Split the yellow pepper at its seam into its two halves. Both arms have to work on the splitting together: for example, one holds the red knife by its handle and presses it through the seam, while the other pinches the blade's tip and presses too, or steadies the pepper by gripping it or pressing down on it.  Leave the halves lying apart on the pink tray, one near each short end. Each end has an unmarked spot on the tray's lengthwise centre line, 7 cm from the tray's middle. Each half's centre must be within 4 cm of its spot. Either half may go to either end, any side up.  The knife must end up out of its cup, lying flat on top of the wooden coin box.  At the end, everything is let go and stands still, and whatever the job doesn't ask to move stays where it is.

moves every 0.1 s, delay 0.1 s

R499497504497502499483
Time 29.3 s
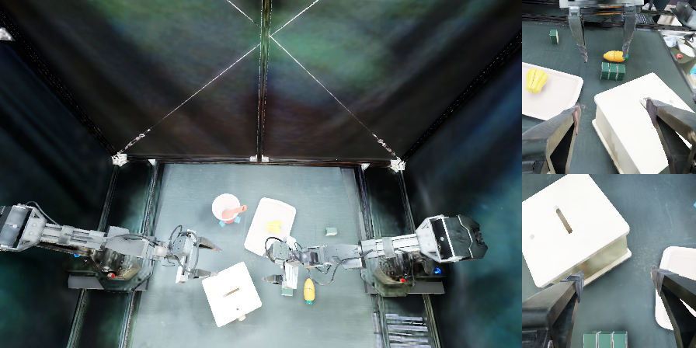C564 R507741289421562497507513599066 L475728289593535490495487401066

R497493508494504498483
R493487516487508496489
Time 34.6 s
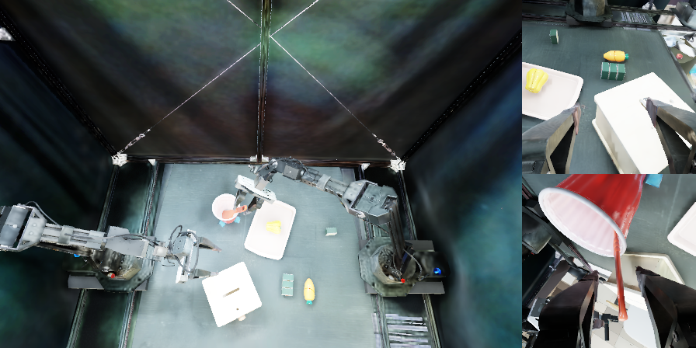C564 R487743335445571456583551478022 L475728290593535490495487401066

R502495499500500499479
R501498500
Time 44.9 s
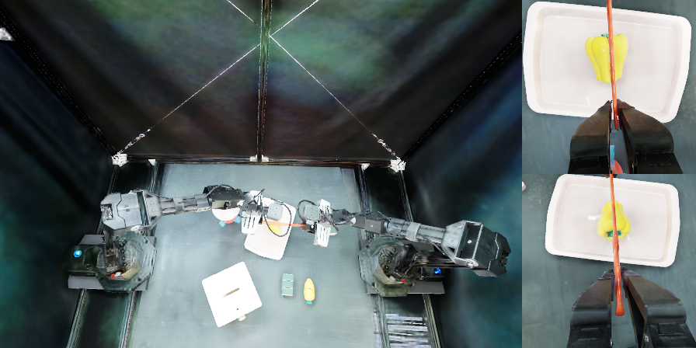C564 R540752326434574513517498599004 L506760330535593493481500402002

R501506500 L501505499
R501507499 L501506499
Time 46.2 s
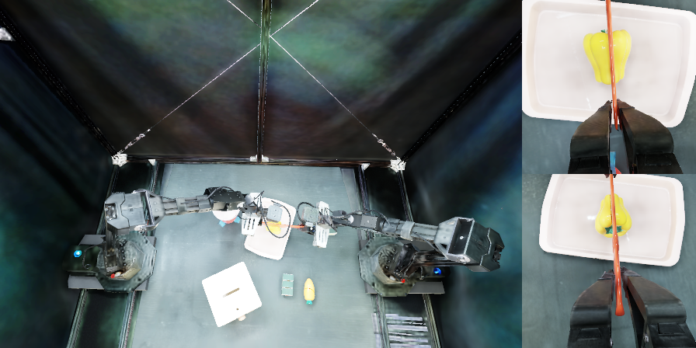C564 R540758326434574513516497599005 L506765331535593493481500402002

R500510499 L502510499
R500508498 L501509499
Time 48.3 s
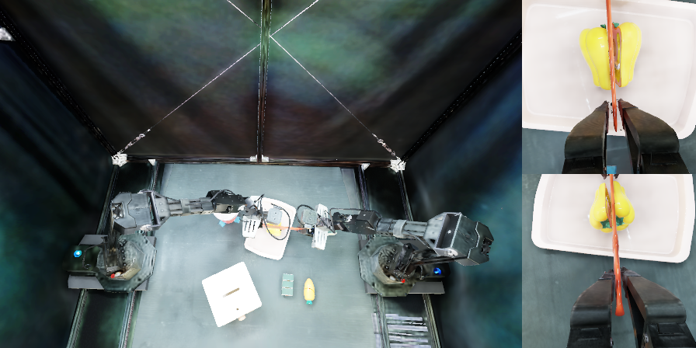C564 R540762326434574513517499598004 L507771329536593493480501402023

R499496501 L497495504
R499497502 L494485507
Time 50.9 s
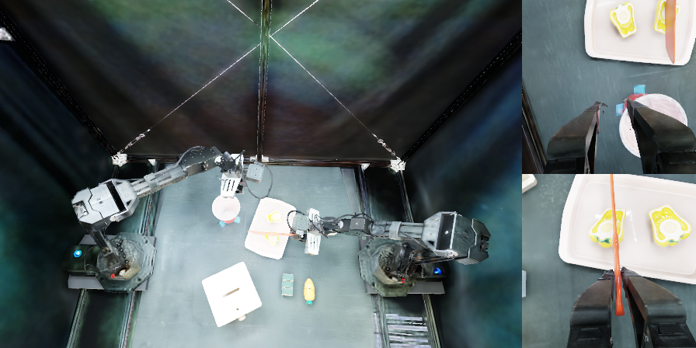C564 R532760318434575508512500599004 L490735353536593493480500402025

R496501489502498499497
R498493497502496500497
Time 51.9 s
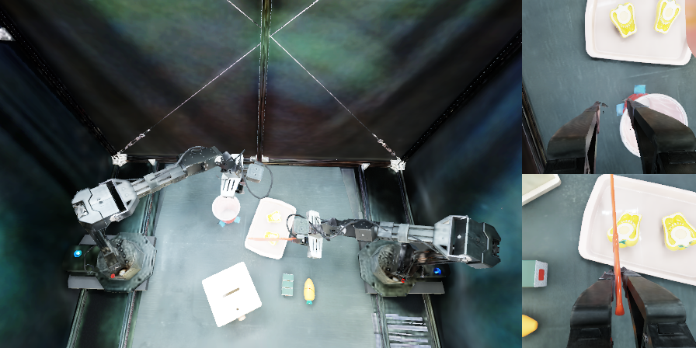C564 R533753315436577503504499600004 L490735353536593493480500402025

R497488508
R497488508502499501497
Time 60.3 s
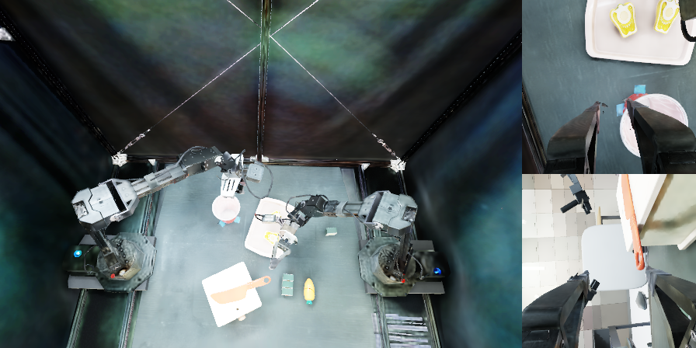C564 R513739287443512419501599514054 L490735353536593493480500402025

hold
hold
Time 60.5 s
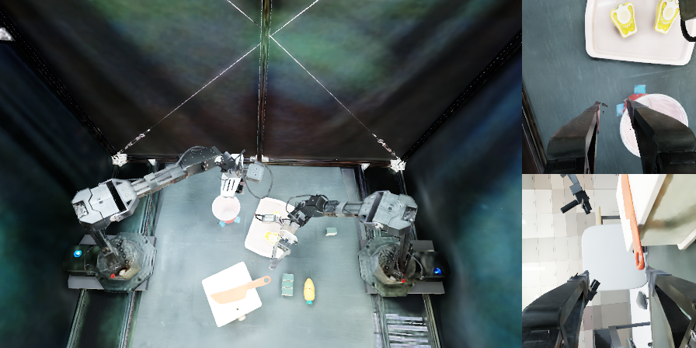C564 R513739287443512419501599514054 L490735353536593493480500402025

hold
hold
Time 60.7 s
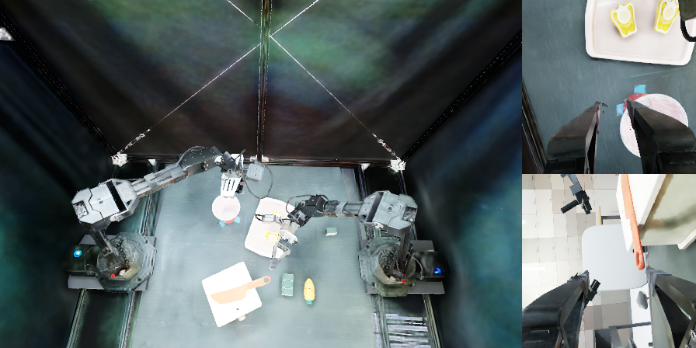C564 R513739287443512419502599513054 L490735353536593493480500402025

hold
hold
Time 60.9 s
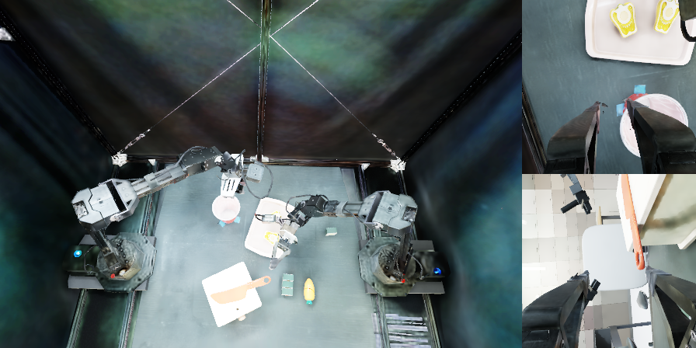C564 R513739286443512419502599513054 L490735353536593493480500402025

hold
hold
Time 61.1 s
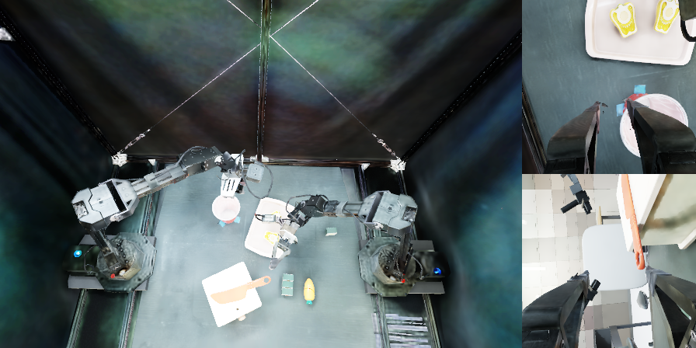C564 R513739286443512419502599513054 L490735353536593493480500402025

hold
hold
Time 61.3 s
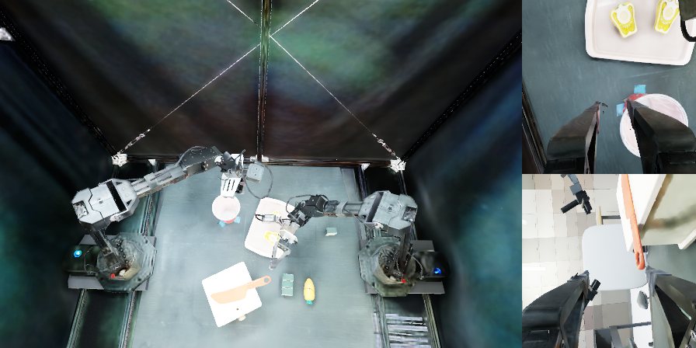C564 R513739287443512419502599513054 L490735353536593493480500402025

hold
hold
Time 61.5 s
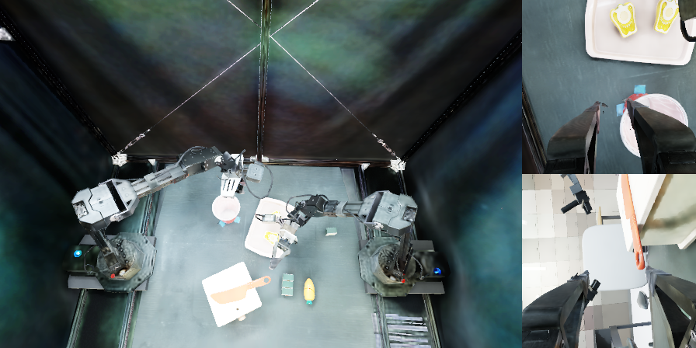C564 R513739287443512419502599513054 L490735353536593493480500402025

done
